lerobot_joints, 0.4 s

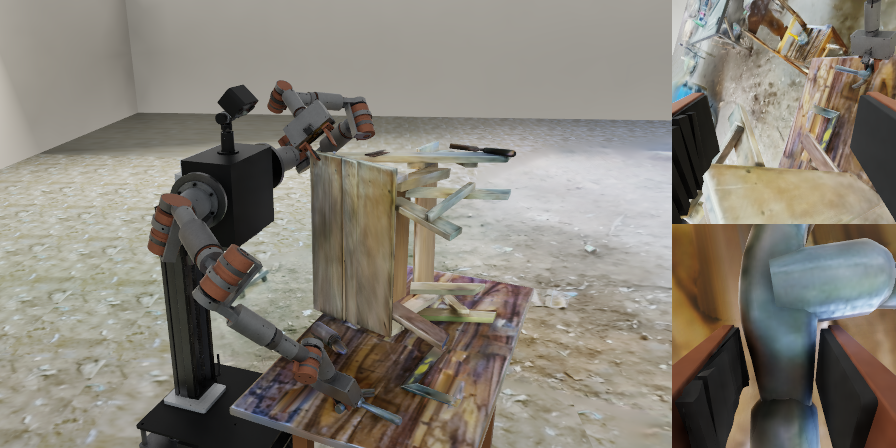R joints -20 39 -24 -73 127 30 -66, 494 -374 61, 14 46 -87, 96 -29 0, 30. L joints -39 98 -25 -97 -74 98 -33, 311 -41 693, 68 -47 -56, -72 -25 -65, 58. Camera 946 -1676 1093, -32 88 -34, 94 34 0
{"right_j1.pos": -19.6, "right_j2.pos": 39.3, "right_j3.pos": -23.7, "right_j4.pos": -72.7, "right_j5.pos": 126.6, "right_j6.pos": 29.5, "right_j7.pos": -65.7, "right_grip.pos": 41, "left_j1.pos": -39.2, "left_j2.pos": 97.7, "left_j3.pos": -25.0, "left_j4.pos": -97.1, "left_j5.pos": -73.9, "left_j6.pos": 98.4, "left_j7.pos": -33.3, "left_grip.pos": 80}

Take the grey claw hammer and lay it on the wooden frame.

{"right_j1.pos": -8.1, "right_j2.pos": 40.8, "right_j3.pos": -27.3, "right_j4.pos": -77.4, "right_j5.pos": 120.5, "right_j6.pos": 38.0, "right_j7.pos": -65.3, "right_grip.pos": 0, "left_j1.pos": -39.2, "left_j2.pos": 97.7, "left_j3.pos": -25.0, "left_j4.pos": -97.1, "left_j5.pos": -73.9, "left_j6.pos": 98.4, "left_j7.pos": -33.4, "left_grip.pos": 80}
